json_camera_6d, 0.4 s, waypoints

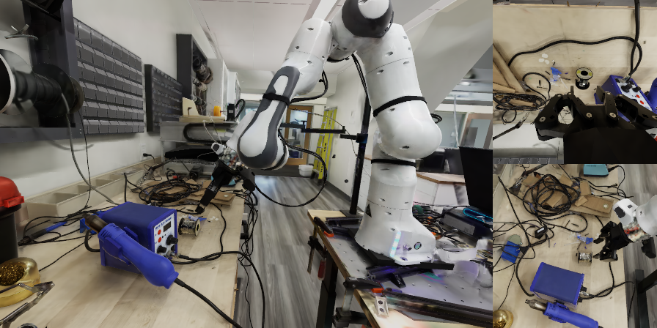R -145 138 635, -55 82 18, -4 19 -98, 59. Camera 361, 5 -98 -19
{"arm": {"position": [-0.145, 0.138, 0.635], "rotation": [0.834, 0.546, 0.073, -0.039, 0.191, -0.981], "gripper": 0.059}}

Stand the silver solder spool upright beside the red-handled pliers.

{"arm": {"position": [-0.148, 0.147, 0.633], "rotation": [0.837, 0.543, 0.066, -0.039, 0.180, -0.983], "gripper": 0.058}}
